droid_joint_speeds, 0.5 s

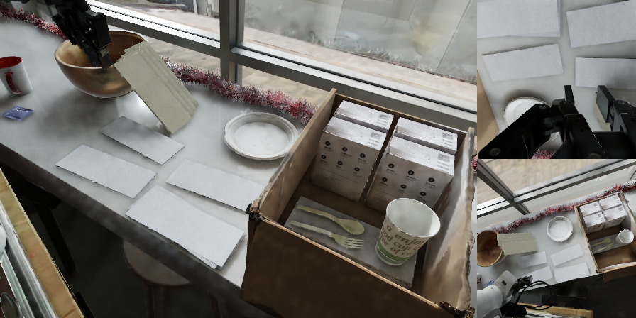R joints 3 -40 14 -163 -4 132 7, 347 61 318, 16 -16 -97, -19 96 -19, 31. Camera 134 -542 603, 52 53 -68, 73 -69 2

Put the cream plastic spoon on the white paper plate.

[-0.05, 0.22, -0.37, 0.09, -0.15, 0.15, -0.73, 0.68]
